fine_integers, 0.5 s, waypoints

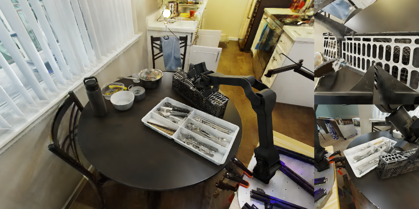R 505 -263 169, 52 -61 -60, -77 -4 -63, 0. Camera 124 561 733, 51 -58 -64, -76 -65 -2
50501,-26258,16883,-17668,21580,-13966,50

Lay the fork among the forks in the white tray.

49487,-24514,22366,-17675,21594,-13925,0
